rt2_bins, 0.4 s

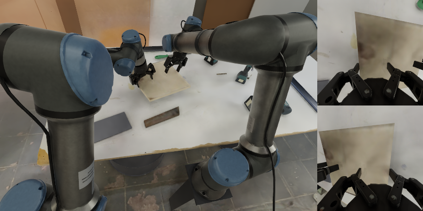R 622 -275 82, -8 24 -97, 32 -91 -25, 88. L 555 -100 75, 8 -23 -97, 38 -89 24, 88. Camera -116 7 748, 58 -18 -79, -18 -98 9

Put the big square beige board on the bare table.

0 127 184 132 128 128 128 0 126 184 132 128 128 128 0
